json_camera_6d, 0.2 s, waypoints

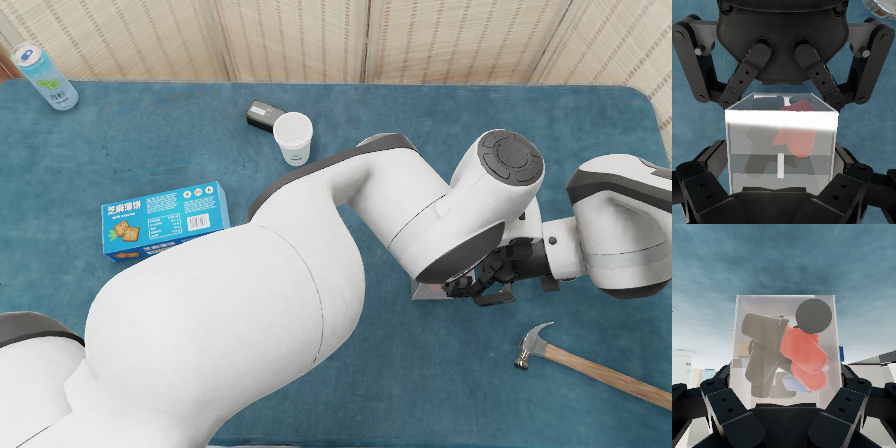R 191 73 830, -86 20 46, 2 93 -38, 76. L 175 55 795, 1 37 93, 1 93 -37, 85. Camera 865, 0 -38 -93
{"right": {"position": [0.191, 0.073, 0.830], "rotation": [0.505, 0.318, 0.803, 0.018, 0.926, -0.378], "gripper": 0.076}, "left": {"position": [0.175, 0.055, 0.795], "rotation": [1.000, -0.011, -0.001, 0.009, 0.928, -0.373], "gripper": 0.085}}

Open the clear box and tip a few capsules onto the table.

{"right": {"position": [0.191, 0.073, 0.830], "rotation": [0.503, 0.316, 0.804, 0.019, 0.926, -0.376], "gripper": 0.035}, "left": {"position": [0.174, 0.059, 0.798], "rotation": [1.000, -0.012, 0.004, 0.013, 0.925, -0.381], "gripper": 0.085}}
